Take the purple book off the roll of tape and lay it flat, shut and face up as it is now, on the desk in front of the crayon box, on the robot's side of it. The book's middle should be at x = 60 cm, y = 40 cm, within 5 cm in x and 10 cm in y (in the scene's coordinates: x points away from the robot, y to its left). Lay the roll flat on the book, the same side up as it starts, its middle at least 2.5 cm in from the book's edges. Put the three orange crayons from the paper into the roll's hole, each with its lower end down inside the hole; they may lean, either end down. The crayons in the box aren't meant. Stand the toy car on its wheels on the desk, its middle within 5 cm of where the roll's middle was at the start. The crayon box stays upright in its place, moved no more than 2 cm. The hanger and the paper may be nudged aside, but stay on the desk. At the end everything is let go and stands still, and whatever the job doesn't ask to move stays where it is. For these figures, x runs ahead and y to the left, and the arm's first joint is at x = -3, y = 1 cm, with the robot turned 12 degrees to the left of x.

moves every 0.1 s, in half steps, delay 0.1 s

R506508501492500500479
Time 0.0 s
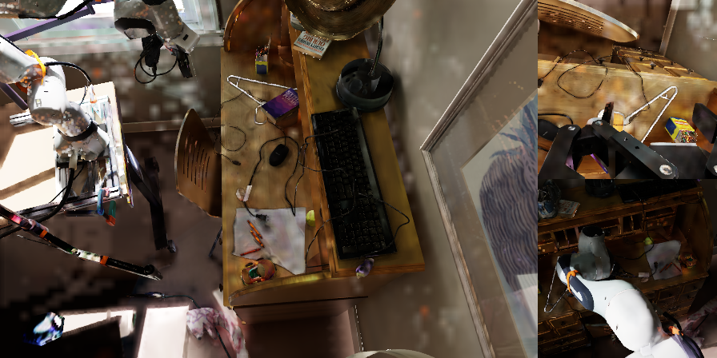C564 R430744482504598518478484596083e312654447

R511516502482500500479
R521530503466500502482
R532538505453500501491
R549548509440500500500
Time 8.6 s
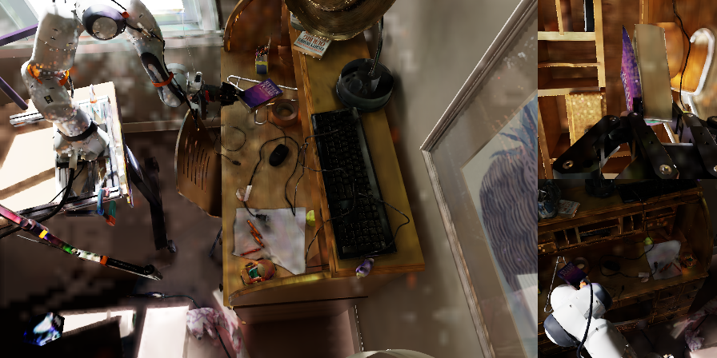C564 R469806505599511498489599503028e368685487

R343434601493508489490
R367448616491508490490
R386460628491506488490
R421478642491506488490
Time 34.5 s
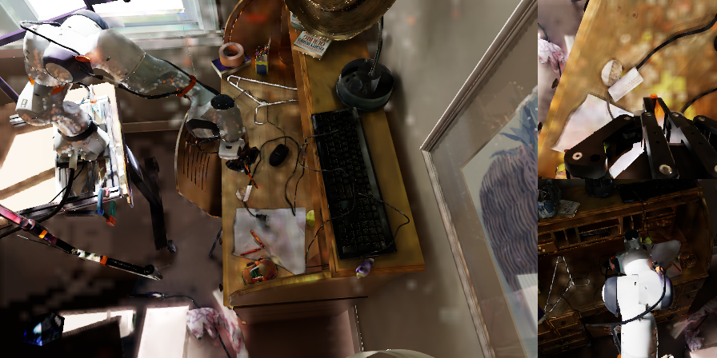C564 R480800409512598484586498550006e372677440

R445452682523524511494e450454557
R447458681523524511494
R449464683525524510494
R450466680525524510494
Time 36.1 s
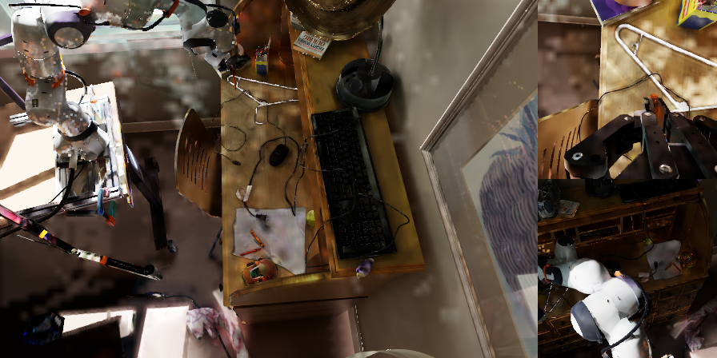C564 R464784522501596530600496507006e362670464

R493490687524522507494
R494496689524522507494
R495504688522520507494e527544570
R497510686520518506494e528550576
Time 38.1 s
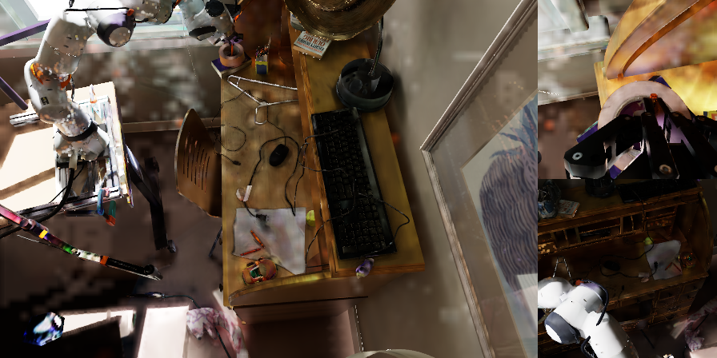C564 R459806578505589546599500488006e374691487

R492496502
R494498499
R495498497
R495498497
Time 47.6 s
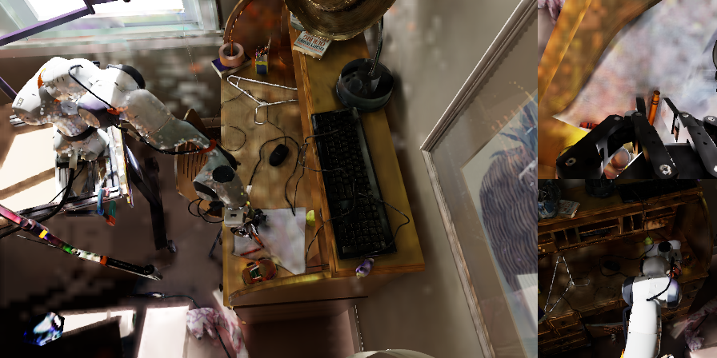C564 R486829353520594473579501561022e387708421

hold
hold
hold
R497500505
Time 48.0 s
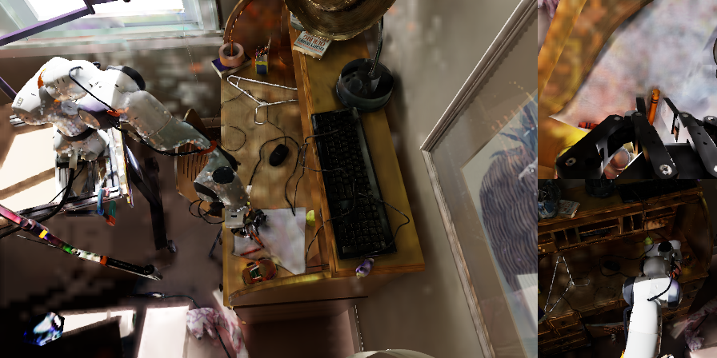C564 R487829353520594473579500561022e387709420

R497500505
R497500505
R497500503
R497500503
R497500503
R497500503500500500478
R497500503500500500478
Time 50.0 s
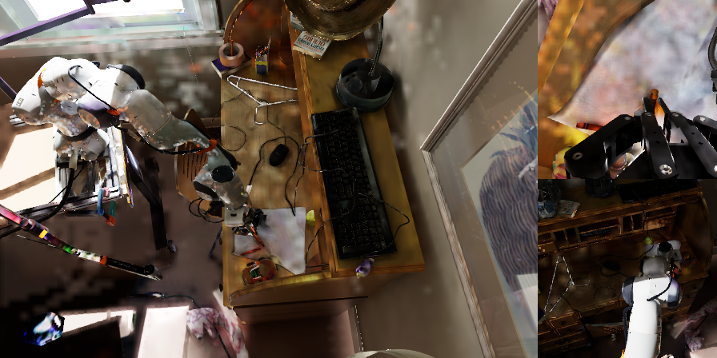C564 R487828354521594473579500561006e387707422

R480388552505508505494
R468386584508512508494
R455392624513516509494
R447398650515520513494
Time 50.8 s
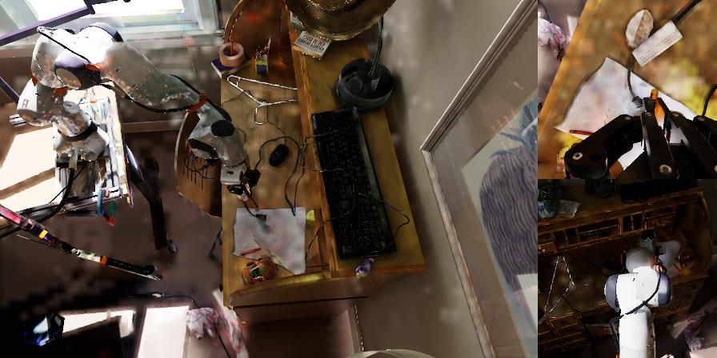C564 R482804388513597482584499555006e377683438

R449438666519526510494
R455444665518526508494
R462450667520528508494
R467454670520528508494
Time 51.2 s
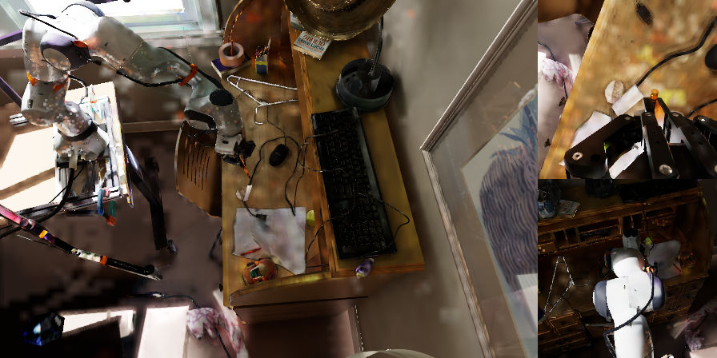C564 R476797415507599490588498547006e370674447

R473460673522528507494
R478464674522528507494
R480466673522528507494
R481468671522528507494
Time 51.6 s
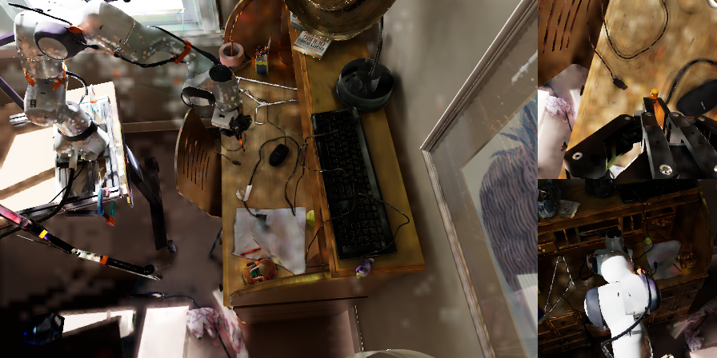C564 R471794447503600502593496536006e364670454

R483468671522528505494
R485468670522526505494
R485468672522528507494
R488468674522528507494
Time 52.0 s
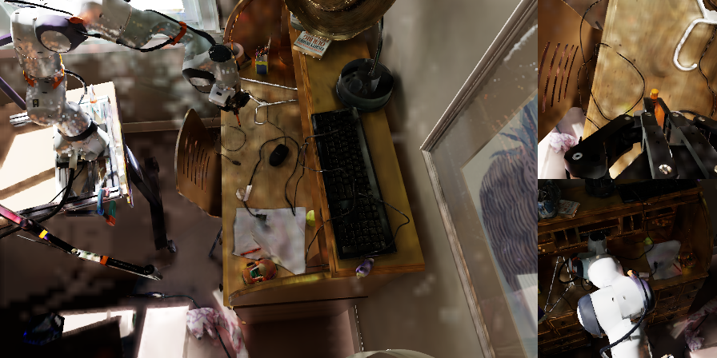C564 R468792476502599514597495525006e362669459

R490468673522528507494
R494468674522528507494
R500466675522528507494e500508541
R507466677522528505494e504512544
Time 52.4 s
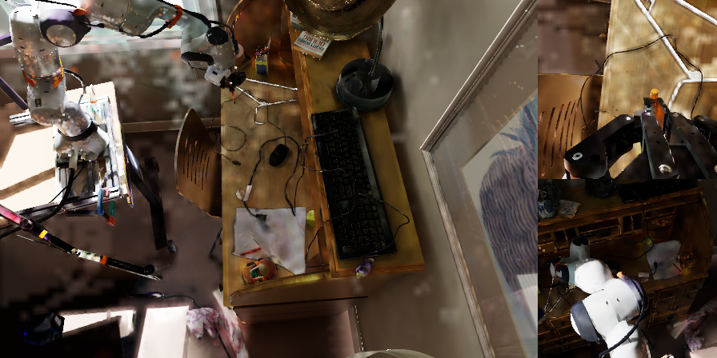C564 R463790500500597523599497516006e360668463

R514468680522528505494
R518474681521528503494
R525484681521526503494
R528492685519526504494
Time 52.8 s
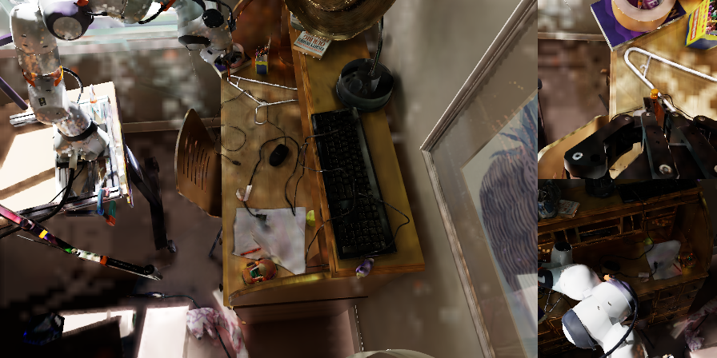C564 R459786528500594534600498506006e359669470

R532498688519524504494
R535504691517524502494
R540510684515520503494
R542514675513518501494
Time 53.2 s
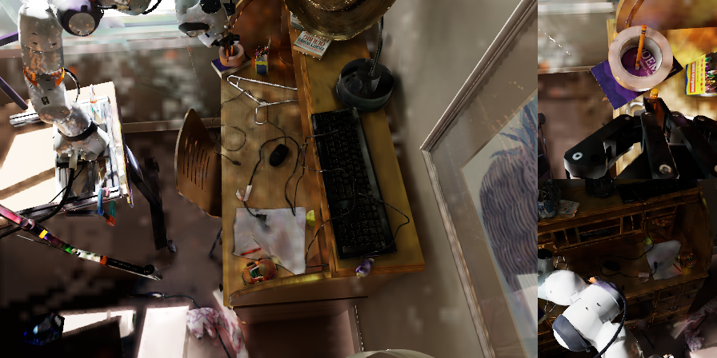C564 R457786554501591541600499498006e361673477

R545518654511516502494
R547518635510514500494
R546530598508512500494
R546542571506512499494
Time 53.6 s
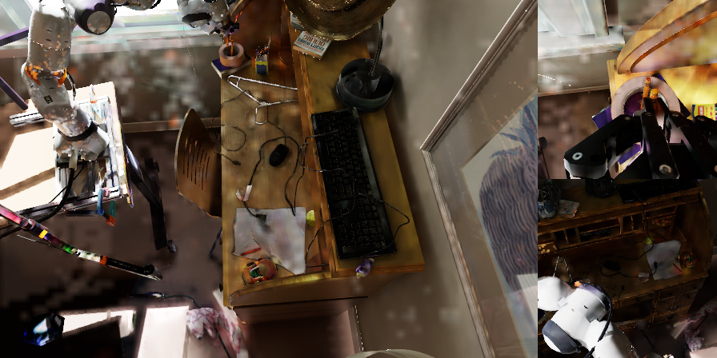C564 R456790577502589545600500494006e365682487

R545552534506510499494
R542558513504510499494
R538560497504508501494
R535556492506506501494
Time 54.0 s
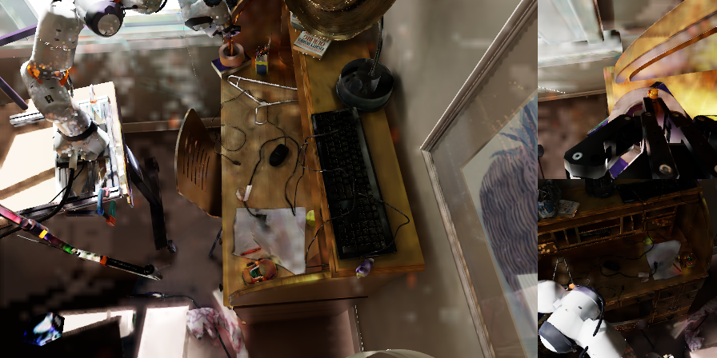C564 R457798579504589545600500492006e368687490

R535550490506506499494
R532546488506504499494
R530528495506504499494
R525512502506504499494
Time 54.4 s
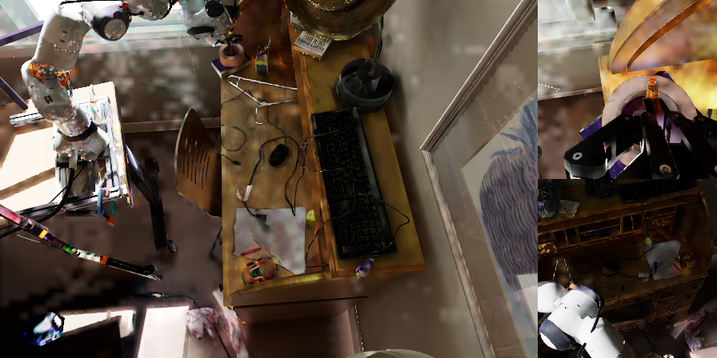C564 R458808577504589545600500491006e371691491

R524498507506504499494
R525490509506502499494
R525488509506502499494
R524488507506502499494
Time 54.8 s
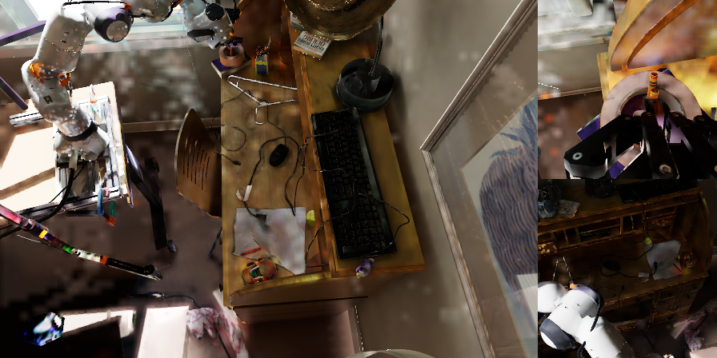C564 R458809576504589545600500491006e372692490

R524490507506502499494
R520492506
R514498507
R506504507
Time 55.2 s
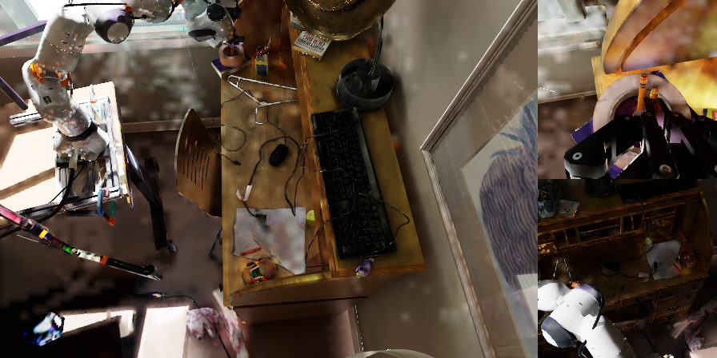C564 R461808576505588547599500489006e373692490

R499506506
R497506505
hold
hold
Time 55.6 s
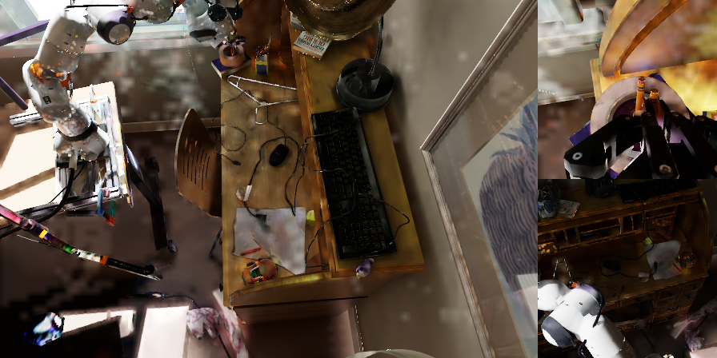C564 R461808577505588547599500490006e374693490

hold
hold
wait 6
R500498498498500500516
R499498496498500500516
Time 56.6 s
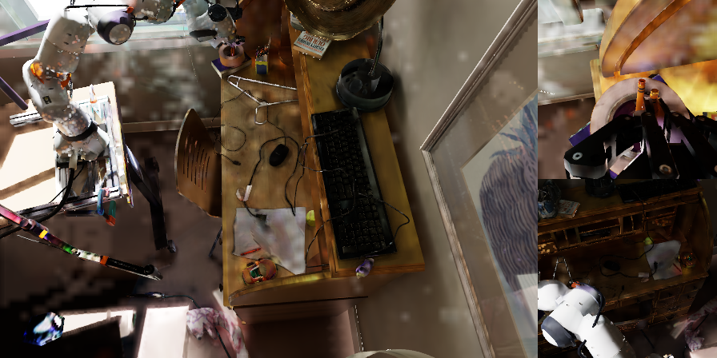C564 R461808577505588547599500490006e374693490

R501498496498500500515
R501496496500502500507
R500478490
R497458486
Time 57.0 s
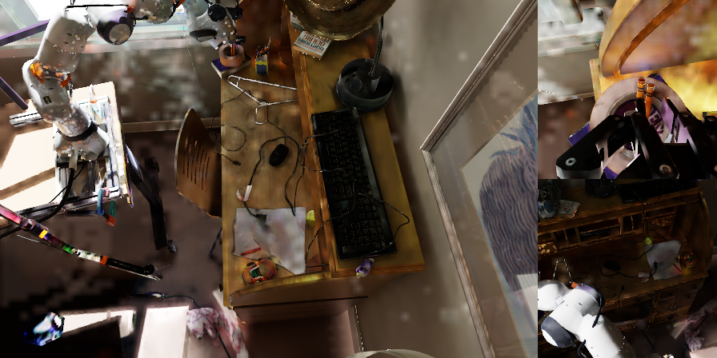C564 R461808577505588547599500490022e373693490

R496432466498498500500
R491416447497494503500
R492426397491482504500
R492440356487472505500
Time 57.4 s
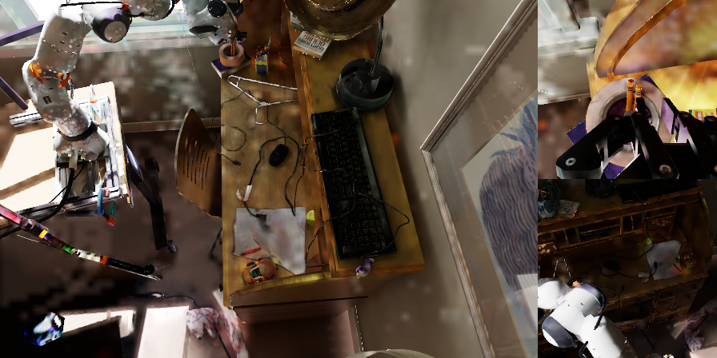C564 R464800575506588547600498491022e372689487

R496462318482462504500
R499476297480458503500
R498486291480454501500
R495490296479452497500
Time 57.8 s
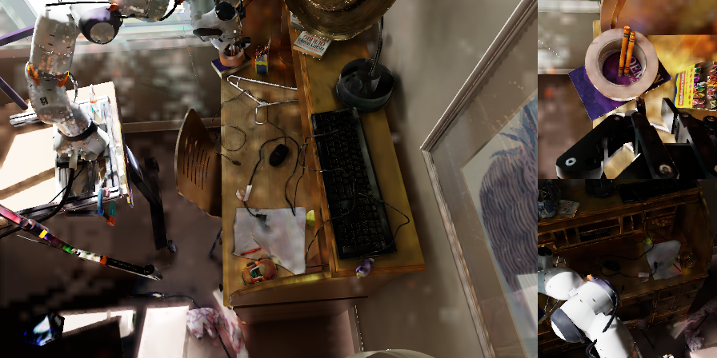C564 R467793551498591542600499507022e371682478

R492492301478450495500
R490494303480450494500
R491496305480450492500
R493496304482448492500
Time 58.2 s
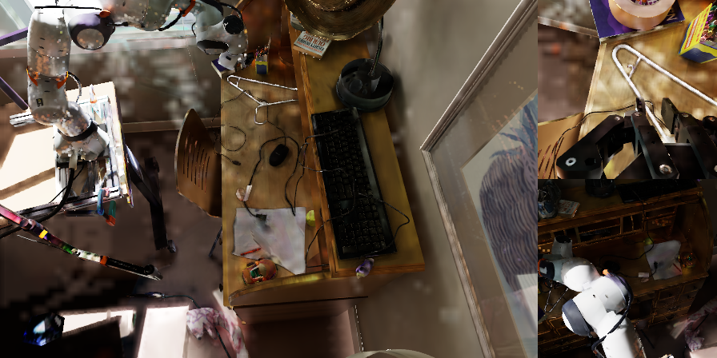C564 R470792522493594533595497530022e370678469

R492498302481448490500
R493500304481448490500
R494500304481448488500
R493500306481446488500
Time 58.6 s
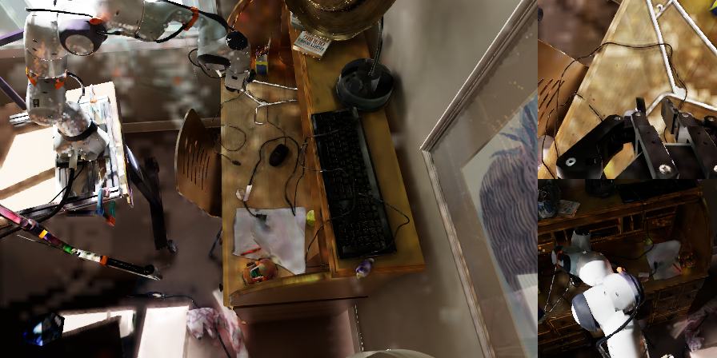C564 R473791493492597524585494552022e370675461

R493500308481446488500
R493500308481446490500
R496500310481448490500
R498500309481450490500
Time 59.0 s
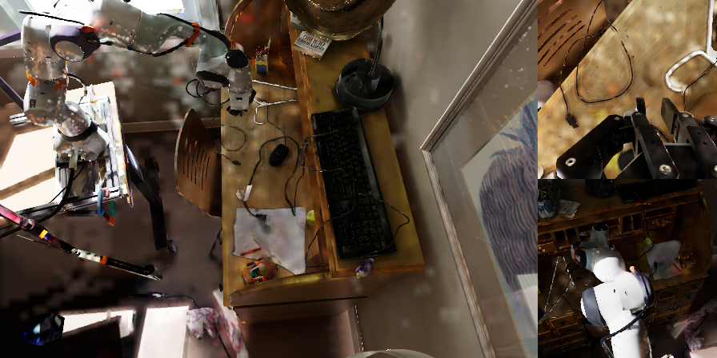C564 R476792465495599514569493572022e370674454

R500500311481450490500
R505500312483448488500
R513502312482448486500
R517504311482448486500
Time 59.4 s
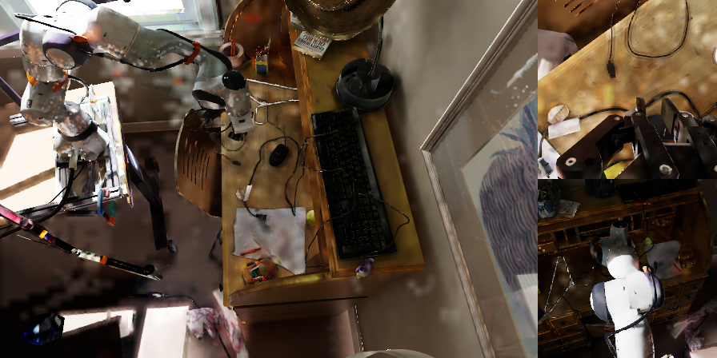C564 R476791436498600506550495587022e369674447

R523510310482448486500
R529518310482446486500
R535528309484446483500
R539538310486448483500
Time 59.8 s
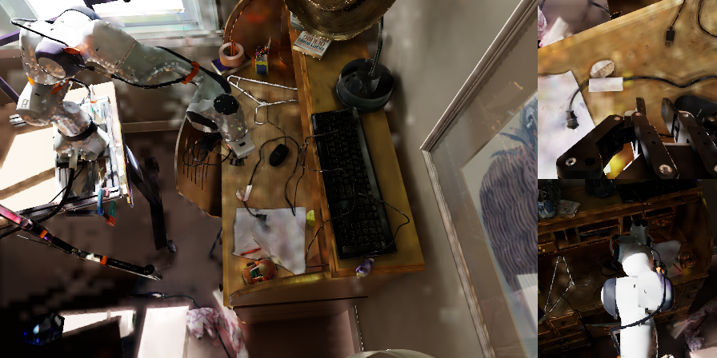C564 R478791408506600500527498596022e370675439

R543546311488448484500e544566424
R549550316490450484500e546580415
R554556321494450483500
R558560322495450481500
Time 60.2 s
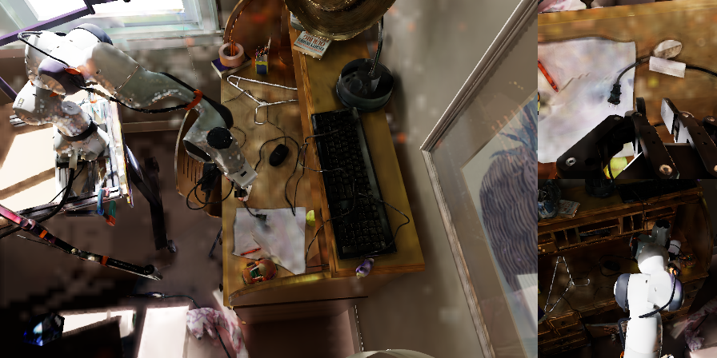C564 R481795376514599497499504600022e374684427

R559564334497454480500
R559564344500458482500
R557560367500464484500
R553556387503468485500
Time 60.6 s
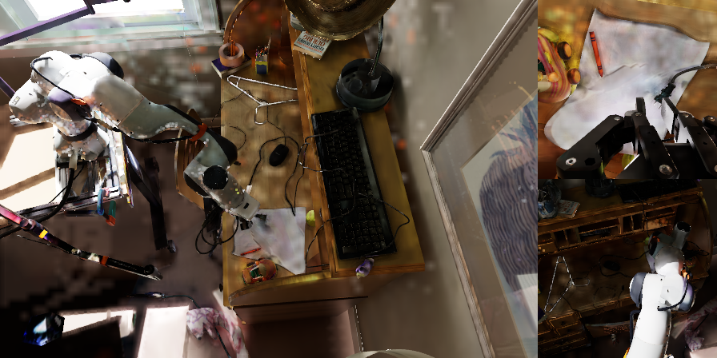C564 R485803352522598498478507597022e377696414

R549546412503474487500
R543536428504480489500
R534524453504488493500
R526516473505492495500
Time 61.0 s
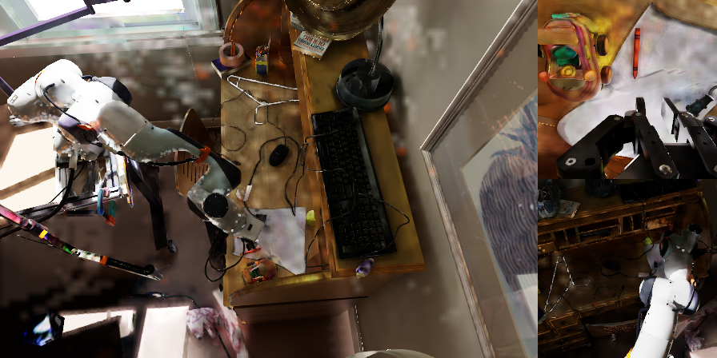C564 R489808341526597501468508595022e379708407

R521510487503496495500
R517506492503498495500
R511506493
R507506494
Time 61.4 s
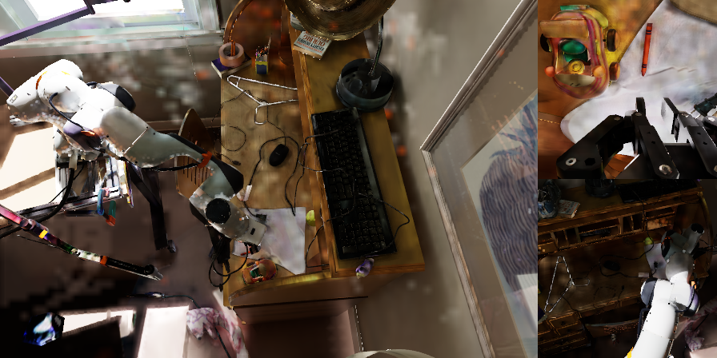C564 R491808340527596501468508594022e380713405

R503508493
R501506494
R499504496
hold
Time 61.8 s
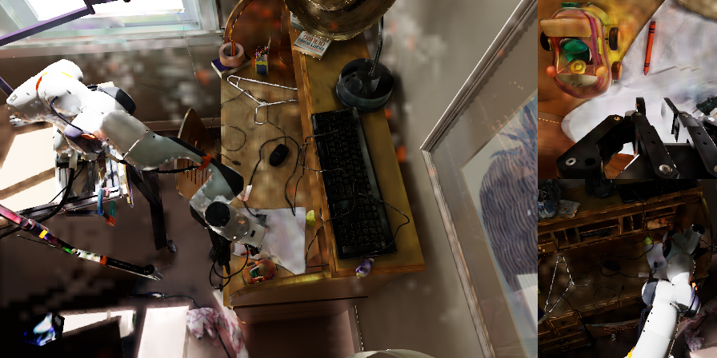C564 R491809339528596503467507594022e380715404

hold
R501498504
hold
hold
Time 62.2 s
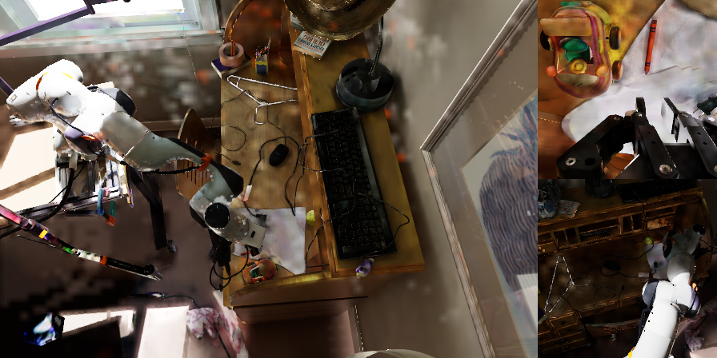C564 R491809339528596503467507594022e380715403

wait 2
R483510496502500500500
R469520491506500499500
R449536483509502496500
R436546480515504492500
R441550483515504492500
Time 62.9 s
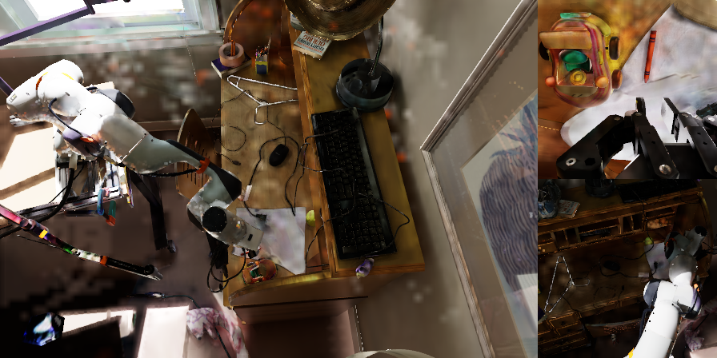C564 R487813337528596506467504594022e378715401

R452546487510504491500
R470544497506504492500
R487546505503502493500
R498550509501502494500
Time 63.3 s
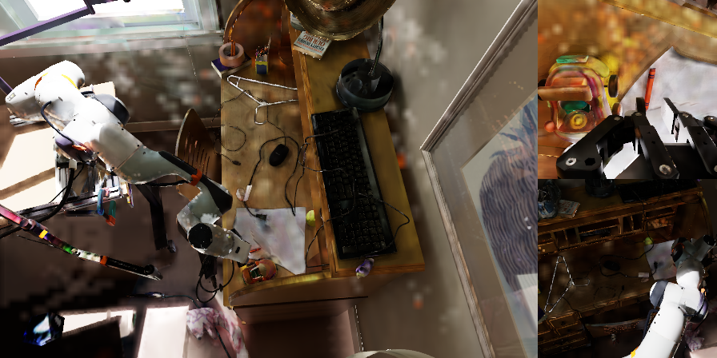C564 R480820335530595511468499595022e375716398

R504552507
R505548505501502494500
R504544501
R508528498499504494500
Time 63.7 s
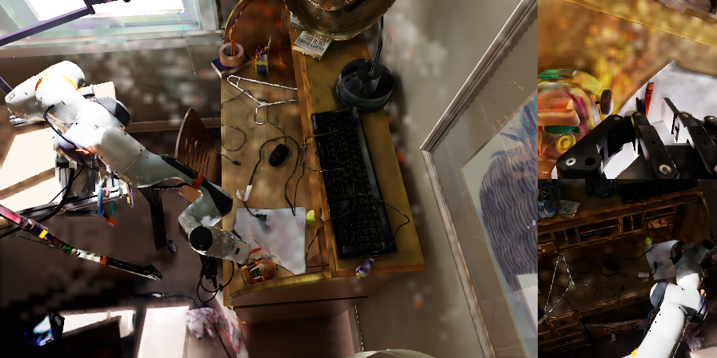C564 R479826336530595511468499595022e376718397

R509516494499504494500
R511504493499504494500
R511500493499504494500
R511500493499504494500
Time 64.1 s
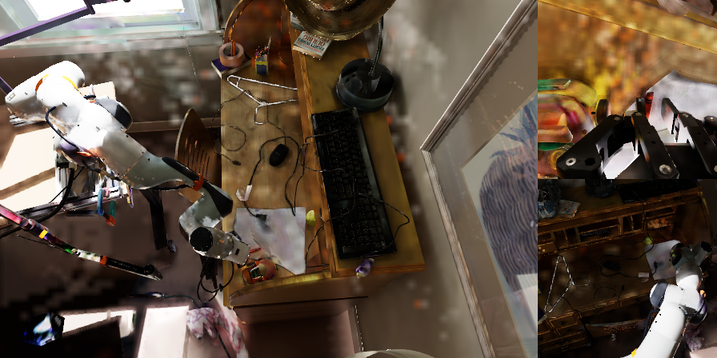C564 R479829337530595511468499595022e376720397

R509502494499502494500
R507502496
R503504497
hold
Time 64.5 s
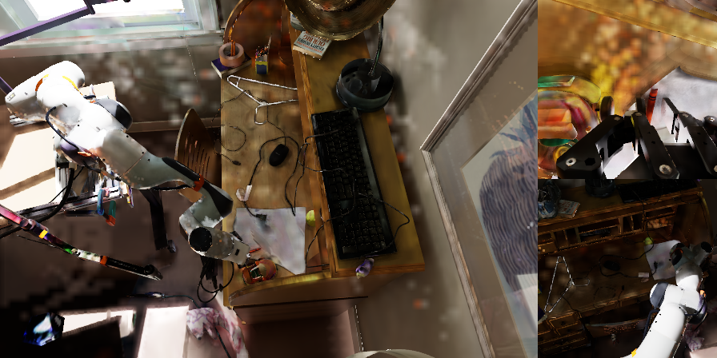C564 R480829336532594510469500595022e376720397

hold
hold
hold
hold
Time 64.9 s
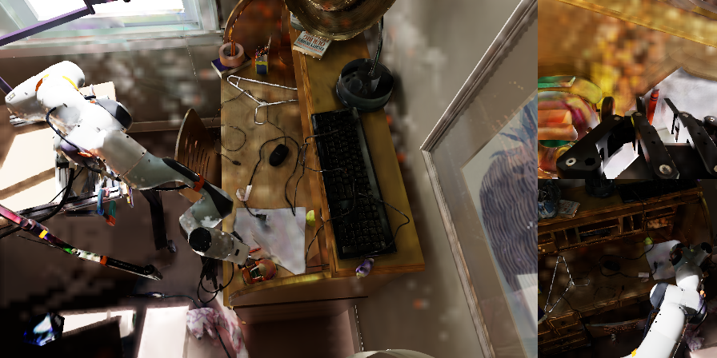C564 R481829336532594510469500595022e376720397

R500500500500500500478
R500500502500500502478
R500500502500500502481
R499500502500500502490
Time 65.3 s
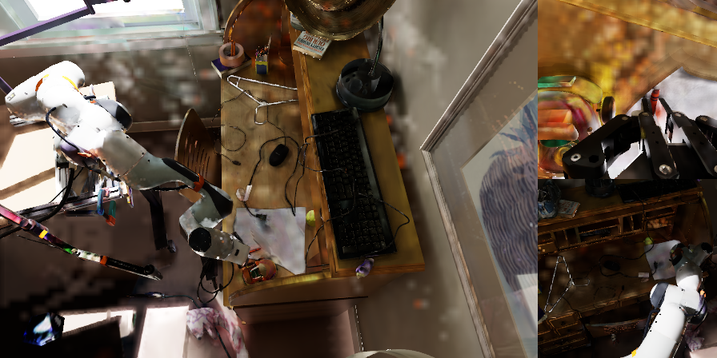C564 R481829336532594510469500595006e376720397

R498500500500500502494
R498500500500500502494
R498500500500500502494
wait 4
R500482500
R500464500
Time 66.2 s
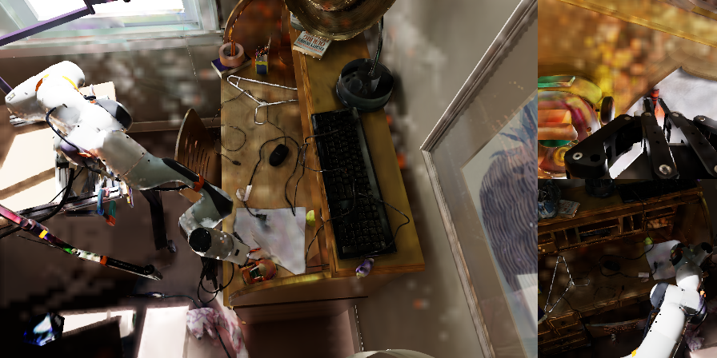C564 R481829336532594511469500595006e376720397

R498434511500504502494
R493410524499508504494
R488396560500516508494
R476394598499522513494
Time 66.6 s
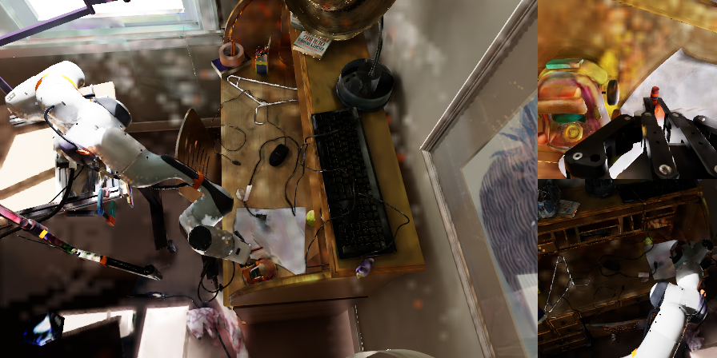C564 R483822336533594510470500595006e376716398

R463400638498530519494
R452408661497538521494
R443416676495542522494
R433420678495546522494
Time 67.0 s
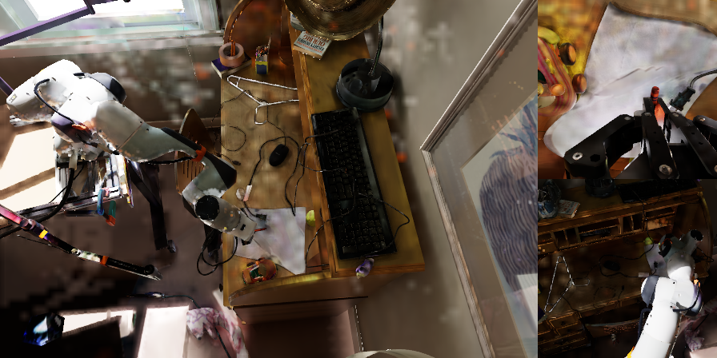C564 R486809354529595508483497598006e376701408

R427430678497548523494
R422436675499548523494
R424446672501548520494
R425454670502548518494
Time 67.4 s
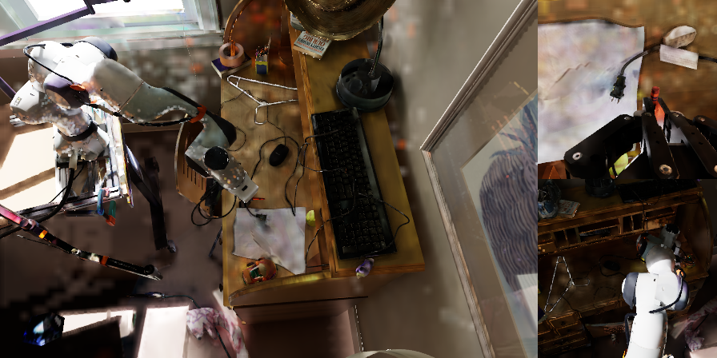C564 R483798385518598504507494600006e374684427

R427462669505548519494
R429466669507550519494
R432470670509550519494
R434474670509548519494
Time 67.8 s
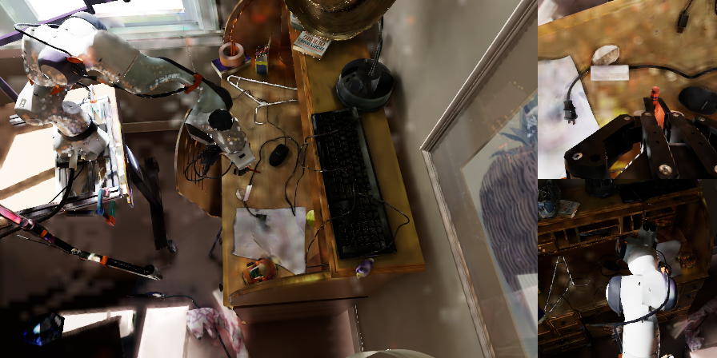C564 R480794410512599506528491596006e371676437

R435478668511548520494
R437480665511548520494
R438480665510550518494
R443482668512550518494
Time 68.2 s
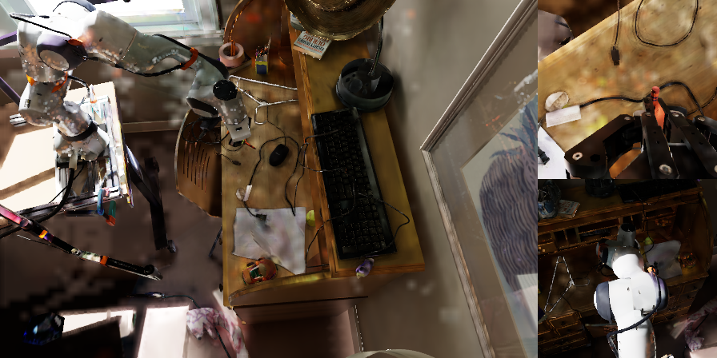C564 R477792437505599510549489586006e368673446

R444482672514550517494
R445482675516550517494
R447482675518552516494
R449482673518552516494
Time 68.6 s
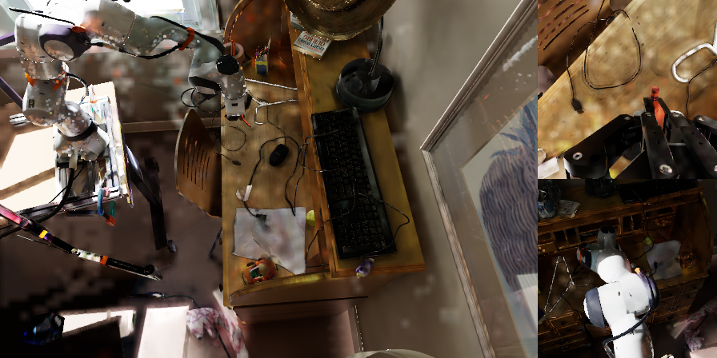C564 R474790465501599516569488572006e366671453

R449482673517552519494
R450482670517550519494
R454480669517550519494
R460480670516550517494
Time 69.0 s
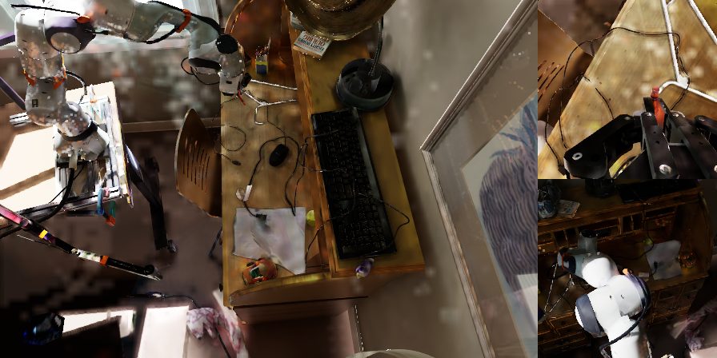C564 R470789493497597525584489552006e364671460

R466480668516550517494
R473482671516550515494
R479488671515550513494
R484496673515550513494
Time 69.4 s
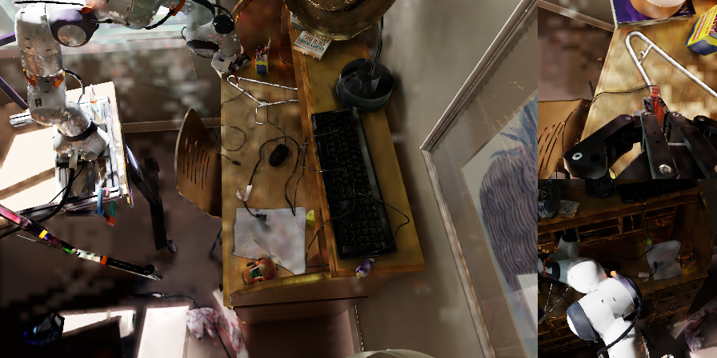C564 R465785520496594533595493531006e363671466

R484504673515548513494
R484508673515546511494
R483514671513542509494e508532568
R483518671512538507494e507538572
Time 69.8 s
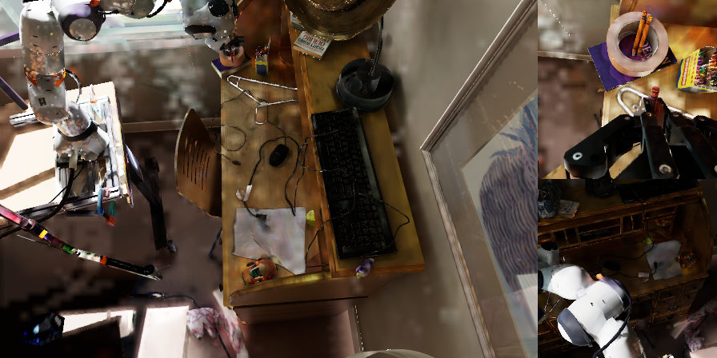C564 R461784547498591541599498511006e364674474

R482522658509532504494
R485526643509526502494
R491530617506522501494
R496530596506520501494
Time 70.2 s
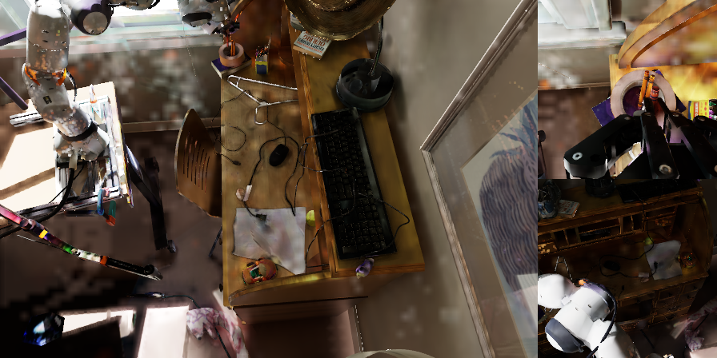C564 R456786573501589545600500498006e364679484

R502542561504518499494
R504552536504516499494
R508562506502512500494
R509568486502510500494
